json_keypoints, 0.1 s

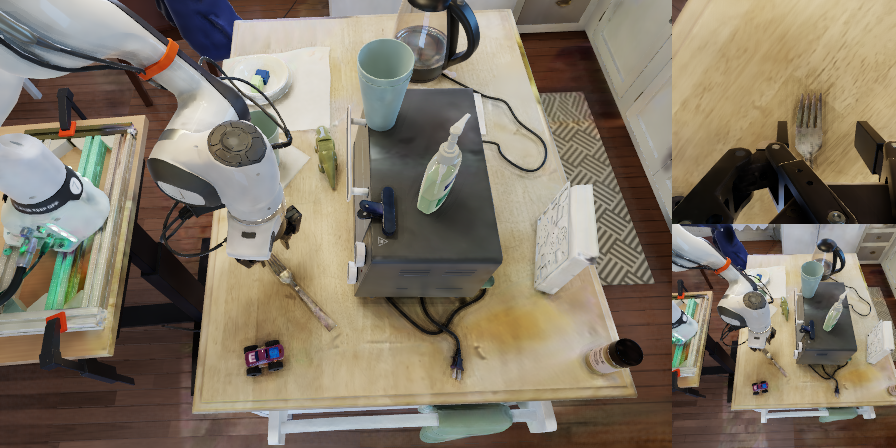R 447 -166 65, -3 0 -100, 81 59 -2, 53. Camera 562 -500 832, 1 45 -89, 100 -8 -2
{"arm": {"points": [450.5, -165.3, 184.8, 417.6, -187.3, 65.7, 476.7, -144.1, 63.9]}}

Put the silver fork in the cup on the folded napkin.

{"arm": {"points": [453.1, -181.6, 175.2, 423.9, -203.6, 55.3, 482.4, -160.2, 55.2]}}
